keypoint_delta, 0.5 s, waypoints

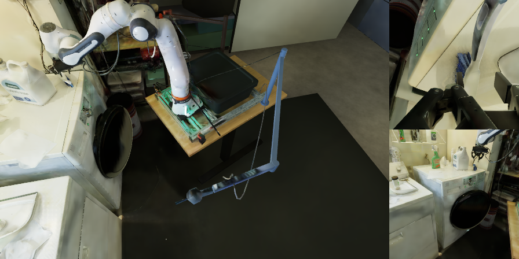R -784 836 1049, -29 94 19, -71 -8 -71, 45. Camera 965, 0 80 60, 100 0 0

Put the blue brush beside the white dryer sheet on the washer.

R496499488505500504498500498
